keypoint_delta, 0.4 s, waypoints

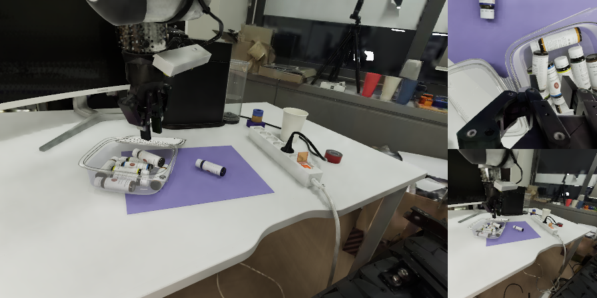R -130 213 501, 6 99 10, -40 11 -91, 34. Camera 326, 5 43 90, 99 -13 0

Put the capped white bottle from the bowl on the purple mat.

R500564505499499506500501506
